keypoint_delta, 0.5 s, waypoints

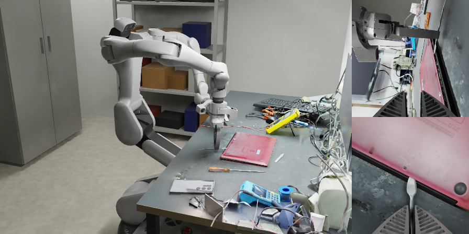R 204 782 1709, 0 100 0, 9 0 -100, 5. L 270 720 1889, 33 11 -94, -15 99 6, 21. Base. Camera 810, 0 34 94, 100 0 0

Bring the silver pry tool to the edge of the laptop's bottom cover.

R506500497501500495500500505 L500500500500505500501496500 B500500500
